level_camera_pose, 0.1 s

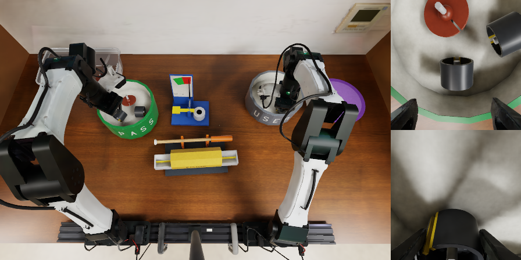R 339 722 408, 16 99 -5, 28 0 96, 45. L -289 628 354, 3 99 15, 89 4 -45, 62. Camera 785, 0 92 39, 100 0 0
R585681352516599495528500596045 L428657338503599515589504455062

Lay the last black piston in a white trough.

R585671353517598503539490592032
